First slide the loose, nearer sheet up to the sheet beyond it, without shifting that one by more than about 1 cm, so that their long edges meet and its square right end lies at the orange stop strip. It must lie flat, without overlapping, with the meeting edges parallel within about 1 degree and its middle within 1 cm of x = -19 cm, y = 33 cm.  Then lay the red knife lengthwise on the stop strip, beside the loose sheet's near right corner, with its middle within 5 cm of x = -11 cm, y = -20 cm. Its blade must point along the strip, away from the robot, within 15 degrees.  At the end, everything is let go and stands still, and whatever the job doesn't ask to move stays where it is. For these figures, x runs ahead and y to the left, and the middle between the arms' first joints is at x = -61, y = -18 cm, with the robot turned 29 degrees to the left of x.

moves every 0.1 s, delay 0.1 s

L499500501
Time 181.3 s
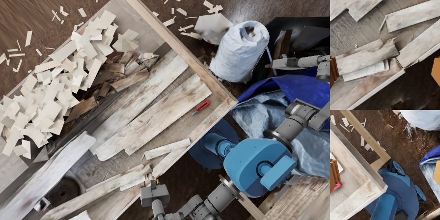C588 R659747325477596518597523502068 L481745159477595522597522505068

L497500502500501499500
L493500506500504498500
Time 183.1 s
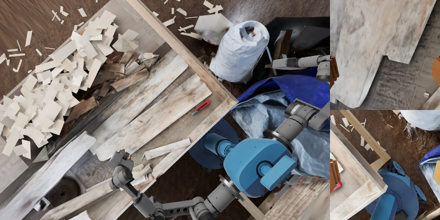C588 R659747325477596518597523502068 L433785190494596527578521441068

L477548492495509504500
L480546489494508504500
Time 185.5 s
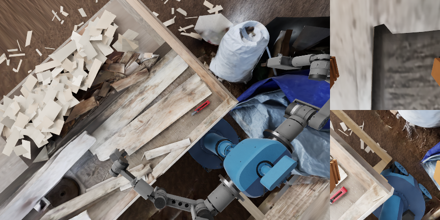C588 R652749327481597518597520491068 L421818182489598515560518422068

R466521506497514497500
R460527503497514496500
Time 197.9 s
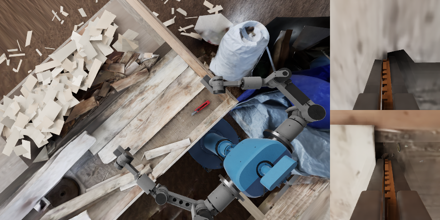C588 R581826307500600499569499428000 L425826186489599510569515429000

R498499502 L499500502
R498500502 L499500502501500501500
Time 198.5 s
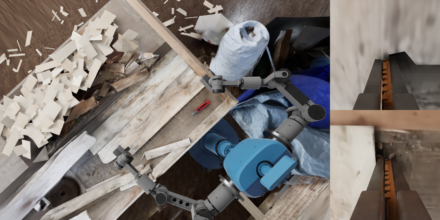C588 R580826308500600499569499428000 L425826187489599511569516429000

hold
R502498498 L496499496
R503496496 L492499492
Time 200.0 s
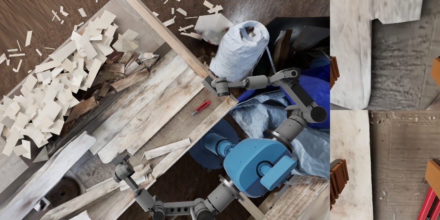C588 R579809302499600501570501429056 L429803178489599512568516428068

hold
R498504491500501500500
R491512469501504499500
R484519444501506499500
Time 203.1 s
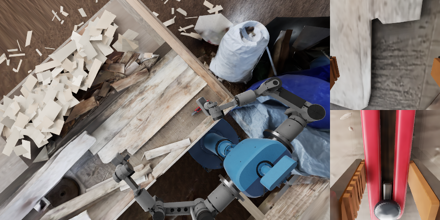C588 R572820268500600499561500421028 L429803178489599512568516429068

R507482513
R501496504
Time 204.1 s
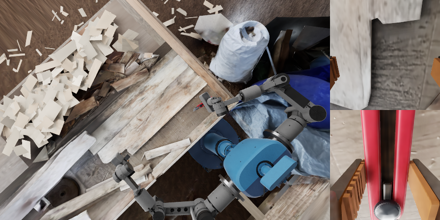C588 R575815276499600501551501414028 L429803178489599512568516429068

R512504522500522500490
R514504524500525500490
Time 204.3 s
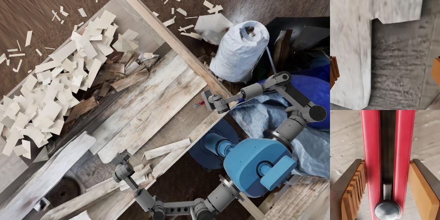C588 R578816281499600500533501405029 L429803178489599512568516429068

R515504525500527500490
R517504526500529500490
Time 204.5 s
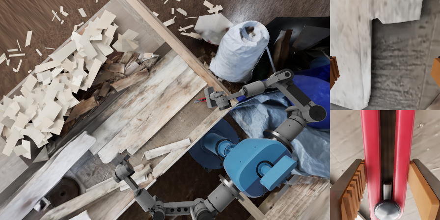C588 R581817286499600500512500401029 L429803178489599512568516429068

R519504527500530500490
R519503526500529500490
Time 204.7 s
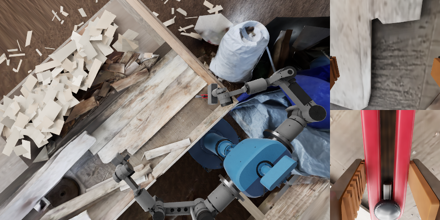C588 R585817291499600500489500401029 L429803178489599512568516429068

R520503525500528500490
R520503523500527500490
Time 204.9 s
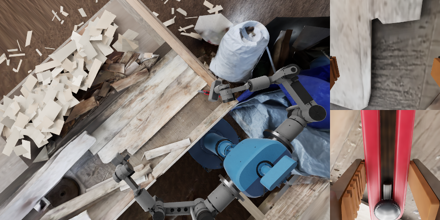C588 R588818295499600500473500404029 L429803178489599512568516429068

R519503520500526500490
R518503518500524500490
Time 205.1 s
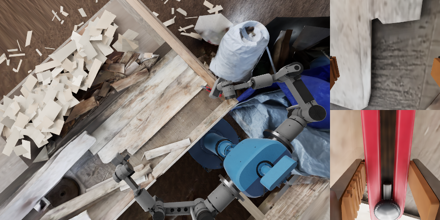C588 R592819300499600500453500412028 L429803178489599512568516429068

R516502515500520500490
R513502512500516500490
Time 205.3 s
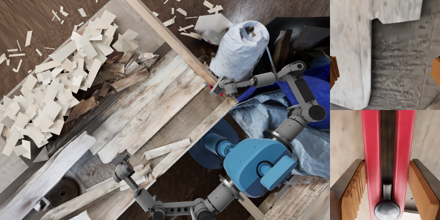C588 R596819304499600500436500423028 L429803178489599512568516429068

R509501509500512500490
R506501505500507500490
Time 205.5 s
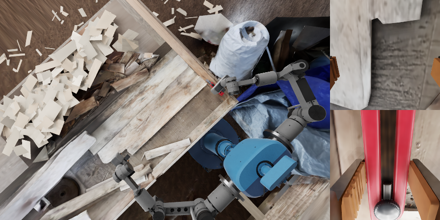C588 R598820306500600500429500429028 L429803178489599512568516429068

R502500502
hold
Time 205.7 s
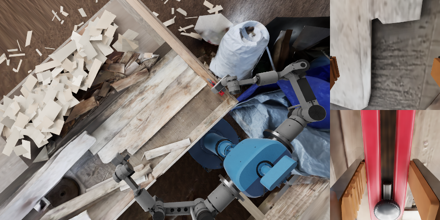C588 R599820307499600500428500431028 L429803178489599512568516429068

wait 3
R500504500
R500508500
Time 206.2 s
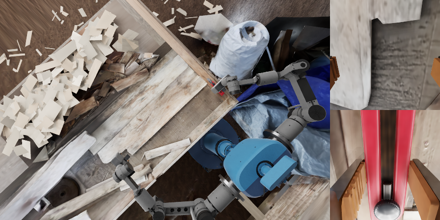C588 R599820307499600500428500431028 L429803178489599512568516429068

R501508500
R500507500
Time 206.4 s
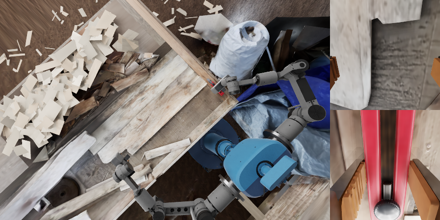C588 R599822306499600500428500431028 L429803178489599512568516429068

R500505500
R500503500
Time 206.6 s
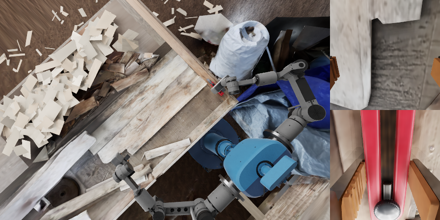C588 R599823306499600500428500431028 L429803178489599512568516429068

R500502500500500500514
R500501500500500500513
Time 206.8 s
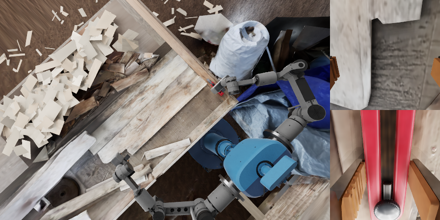C588 R599823306499600500428500431033 L429803178489599512568516429068

hold
hold
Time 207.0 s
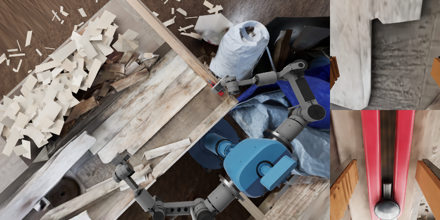C588 R599824306499600500428500431041 L429803178489599512568516429068

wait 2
R500492500
R500484500
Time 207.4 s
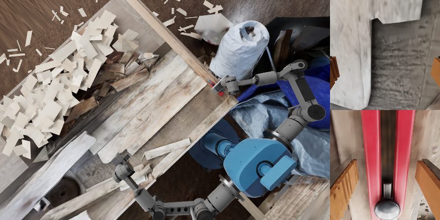C588 R599823306500600500428500431041 L429803178489599512568516429068

R500470499
R500458497
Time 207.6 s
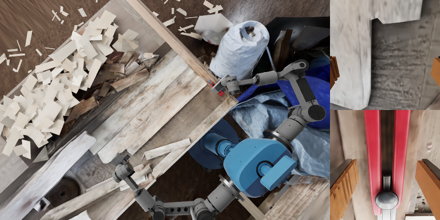C588 R599819306500600500428500431041 L429803178489599512568516429068

R502451494500500500527
R506449491500500500527
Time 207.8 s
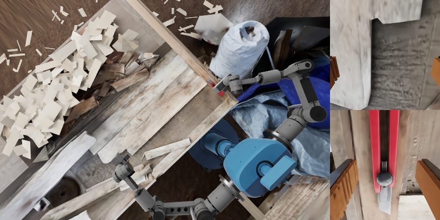C588 R600810305500600500428500431052 L429803178489599512568516429068

R510456488500500500506
R512463487
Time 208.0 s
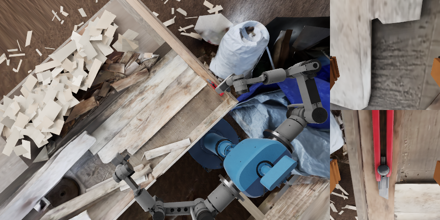C588 R601799303500600500428500431068 L429803178489599512568516429068

R507480494
R501495500
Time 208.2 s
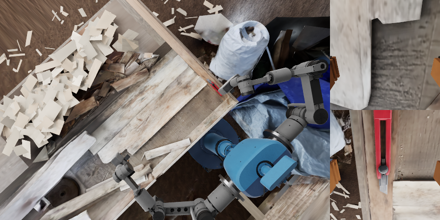C588 R603792300500600500428500431068 L429803178489599512568516429068

hold
hold
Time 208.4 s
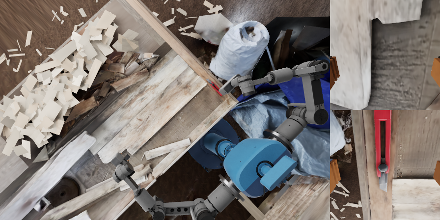C588 R604791300500600500428500431068 L429803178489599512568516429068

hold
hold
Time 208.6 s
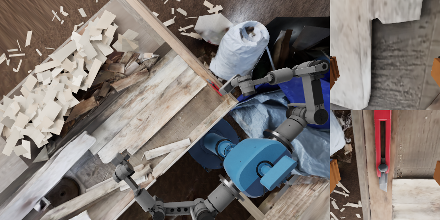C588 R604791300500600500428500431068 L429803178489599512568516429068

hold
hold
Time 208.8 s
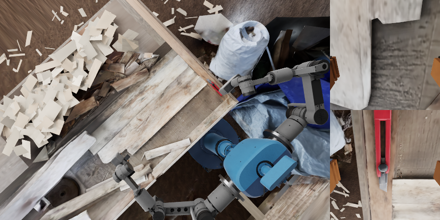C588 R604791300500600500428500431068 L429803178489599512568516429068

hold
hold
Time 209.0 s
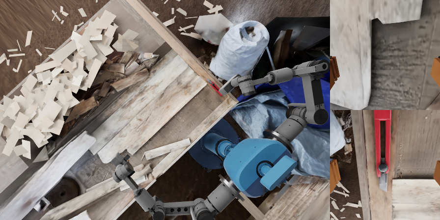C588 R604791300500600500428500431068 L429803178489599512568516429068

hold
hold
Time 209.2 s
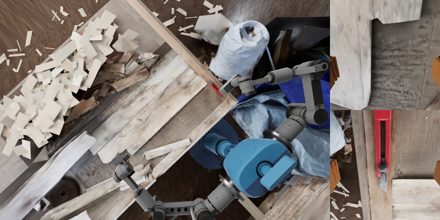C588 R604791300500600500428500431068 L429803178489599512568516429068

hold
hold
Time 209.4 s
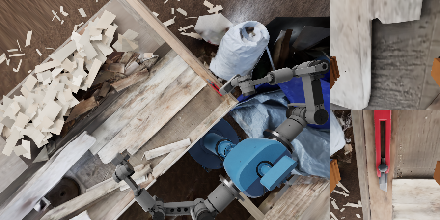C588 R604791300500600500428500431068 L429803178489599512568516429068

done
